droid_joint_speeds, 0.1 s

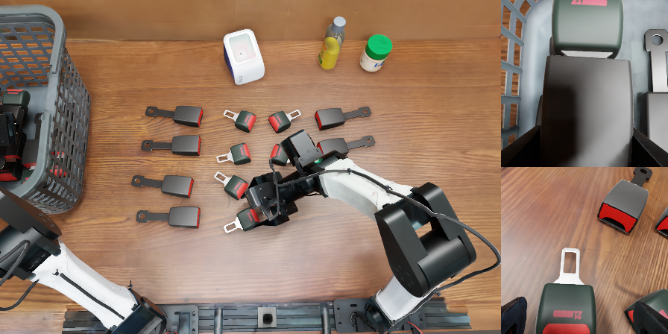R joints 27 106 56 -29 -52 -84, 237 23 65, -23 76 -60, 92 38 12, 68. L joints 44 128 115 -50 18 38, 433 581 139, 53 7 -84, 1 -100 -7, 50. Camera 35 46 888, 35 -3 -94, -4 -100 1

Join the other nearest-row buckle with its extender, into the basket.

[0.00, 0.00, 0.00, 0.00, 0.00, 0.00, 0.31, 0.01, 0.25, 0.02, 0.02, 0.05, 0.01, 0.69]
